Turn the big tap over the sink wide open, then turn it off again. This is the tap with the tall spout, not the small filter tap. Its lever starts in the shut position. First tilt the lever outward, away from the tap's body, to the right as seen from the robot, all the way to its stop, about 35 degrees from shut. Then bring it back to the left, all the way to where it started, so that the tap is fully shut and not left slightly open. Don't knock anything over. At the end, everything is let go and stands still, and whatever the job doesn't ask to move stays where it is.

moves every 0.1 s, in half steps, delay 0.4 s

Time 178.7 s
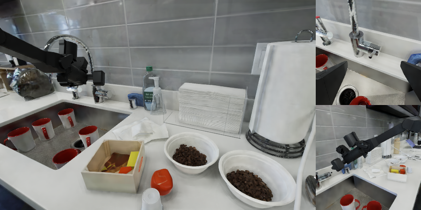C525 R417553425503552585600501496086

hold
hold
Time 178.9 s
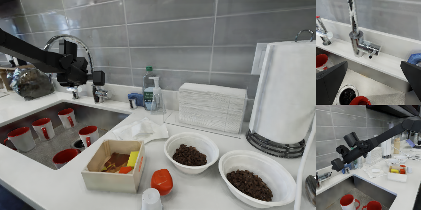C525 R417553425503552585600501496086

hold
hold
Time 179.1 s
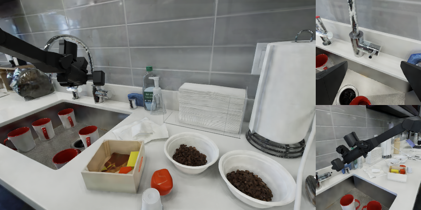C525 R417553425503552585600501496086

hold
hold
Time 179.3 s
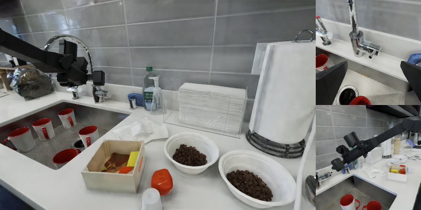C525 R417552425503552585600501496086

hold
hold
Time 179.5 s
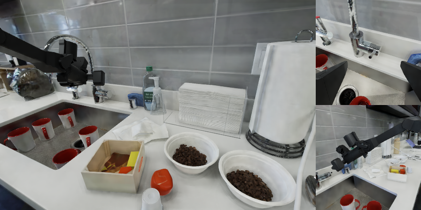C525 R417552425503552586600501496086

hold
hold
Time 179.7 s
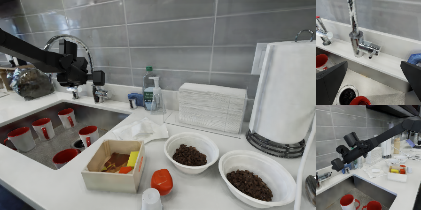C525 R417552425503552585600501496086

done
